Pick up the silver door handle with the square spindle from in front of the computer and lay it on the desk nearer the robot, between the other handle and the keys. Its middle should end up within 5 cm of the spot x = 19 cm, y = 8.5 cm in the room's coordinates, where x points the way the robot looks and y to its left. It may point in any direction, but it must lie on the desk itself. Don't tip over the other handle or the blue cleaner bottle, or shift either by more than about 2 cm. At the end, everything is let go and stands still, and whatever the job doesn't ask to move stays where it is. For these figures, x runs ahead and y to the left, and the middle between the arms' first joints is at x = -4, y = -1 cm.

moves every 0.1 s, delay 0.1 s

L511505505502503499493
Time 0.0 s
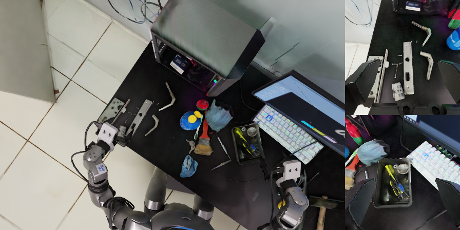C587 R589715219485562577599506515082e581702151 L455719248545561565585495447082e437710185

L522510511503506499493
L531514515504509499484
L533516517504510500487
L531516516504510500493
L531517516503510501486
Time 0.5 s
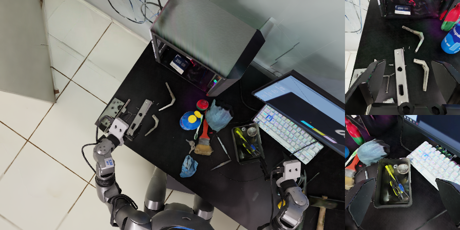C587 R589715219485562577599506515082e581702151 L466724253553558562578494438064e442714188

L531518516502510502486
L533520516502510502492
L533522516501511503490
L533523516500511504491
L532523515499511505495
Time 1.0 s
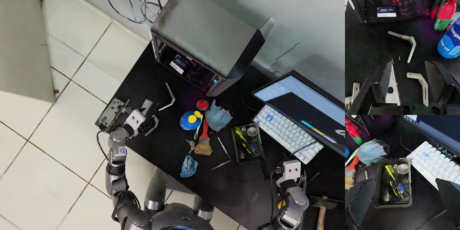C587 R589715219485562577599506515082e581702151 L480733260561557554568496427044e448716193

L521515510499507504500
L518515508499507505500
L518514508499507504500
L520514509499507504500
L517512507499507504500
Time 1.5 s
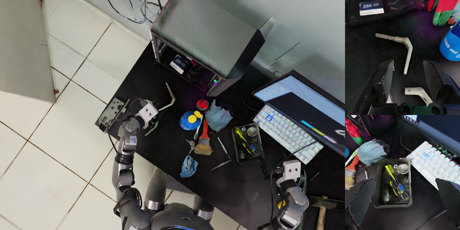C587 R589715219485562577599506515082e581702151 L489741264563563546561498420041e454714199

L513508506500505503500
L510506505500505503500
L510504504500504502500
L510503504501504502500
L510502504501504502500
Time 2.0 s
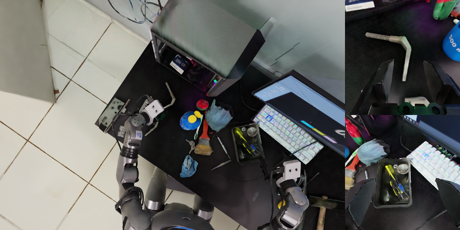C587 R589715219485562577599506515082e581702151 L492746266562567540556498417041e458713203

L510501505501504502500
L510501505501504502500
L508500504501503501500
L507498503
L506495503
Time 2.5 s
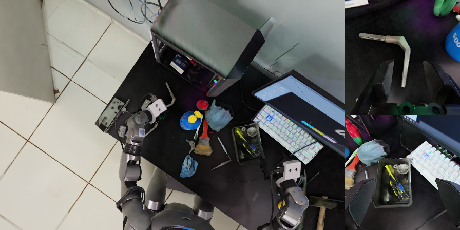C587 R589715219485562577599506515082e581702151 L494749266562569538554498416041e461712205

L506494503
L506493503
L506493503
L504495502
L503496501
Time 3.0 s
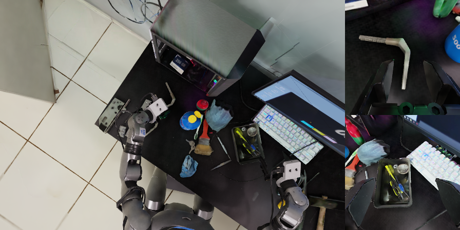C587 R589715219485562577599506515082e581702151 L495749267562569538553499415041e461711205

L502498500
L501498500
hold
hold
hold
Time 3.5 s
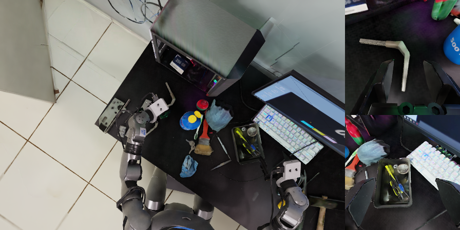C587 R589715219485562577599506515082e581702151 L496748267563568538552499415041e461711206

L501507502
L502511503
L503514503
L501514502
L501512502
L500511502
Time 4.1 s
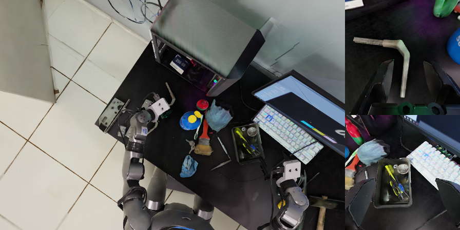C587 R589715219485562577599506515082e581702151 L497752268563568537552499414041e464711207

L500510501
L499510500
L499509499
L500506499
L500503500
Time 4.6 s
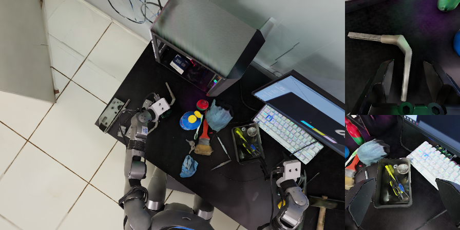C587 R589715219485562577599506515082e581702151 L497755268563568537552499415041e465710207

hold
hold
hold
hold
L501500500500501500460
